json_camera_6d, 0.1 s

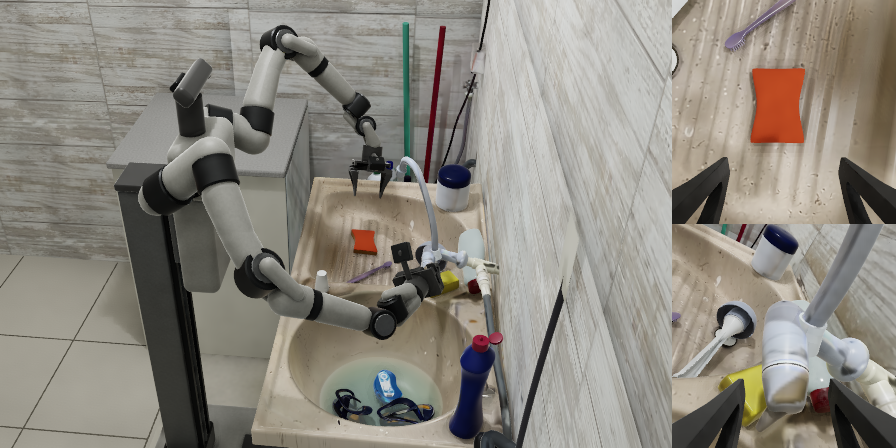R 217 110 1782, 37 -36 86, 84 -27 -47, 51. L 91 -88 2128, -10 99 13, -99 -8 -14, 70. Camera 1204, 0 -83 -56
{"right": {"position": [0.217, 0.110, 1.782], "rotation": [-0.400, -0.893, -0.208, 0.840, -0.267, -0.472], "gripper": 0.051}, "left": {"position": [0.091, -0.088, 2.128], "rotation": [0.129, 0.140, -0.982, -0.987, -0.082, -0.142], "gripper": 0.070}}

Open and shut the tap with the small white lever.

{"right": {"position": [0.217, 0.110, 1.782], "rotation": [-0.400, -0.893, -0.208, 0.840, -0.267, -0.472], "gripper": 0.052}, "left": {"position": [0.090, -0.088, 2.126], "rotation": [0.132, 0.136, -0.982, -0.986, -0.084, -0.144], "gripper": 0.072}}
